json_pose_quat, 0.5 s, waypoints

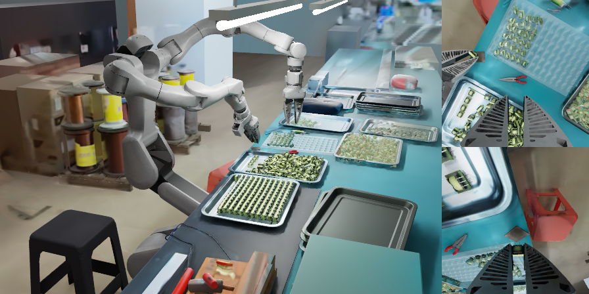R 381 424 46, 15 57 -81, -97 26 0, 23. L 566 409 170, 0 0 -100, 87 49 0, 30. Camera 945 -1674 800, -31 88 -34, 94 34 0
{"right": {"position": [0.381, 0.424, 0.046], "rotation": [0.246, -0.578, 0.755, 0.189], "gripper": 0.023}, "left": {"position": [0.566, 0.409, 0.170], "rotation": [0.001, 0.506, 0.863, 0.001], "gripper": 0.030}}

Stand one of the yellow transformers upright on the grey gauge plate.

{"right": {"position": [0.381, 0.420, 0.024], "rotation": [0.245, -0.578, 0.755, 0.189], "gripper": 0.042}, "left": {"position": [0.567, 0.409, 0.169], "rotation": [0.000, 0.506, 0.862, 0.001], "gripper": 0.031}}
